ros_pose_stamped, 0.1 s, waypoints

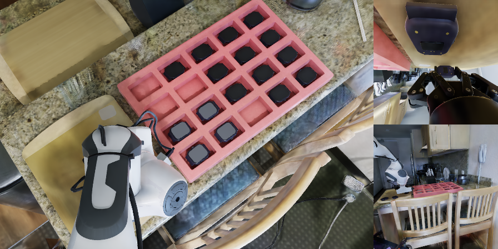R 570 193 40, 51 63 -59, -77 64 1, 61. Camera 308 -38 848, 35 0 -94, 0 -100 0
pose: {position: {x: 0.5697, y: 0.1932, z: 0.0397}, orientation: {x: -0.379, y: 0.807, z: 0.197, w: 0.407}}
gripper: {position: 0.0606}

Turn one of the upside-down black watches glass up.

pose: {position: {x: 0.5663, y: 0.1930, z: 0.0420}, orientation: {x: -0.385, y: 0.808, z: 0.194, w: 0.401}}
gripper: {position: 0.0501}
